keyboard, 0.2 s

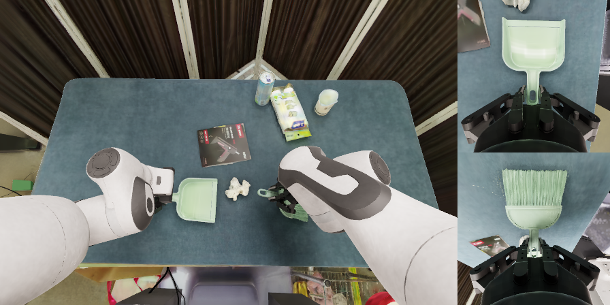R 141 737 159, -46 89 4, -9 -1 -100, 21. L -207 784 160, 12 99 0, -1 0 -100, 29. Camera 838, 0 93 37, 100 0 0

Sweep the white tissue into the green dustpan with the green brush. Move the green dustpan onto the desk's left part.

R> a15 r16 w6 q2 j7 x21 L> d2 w2 q1 j1 x29
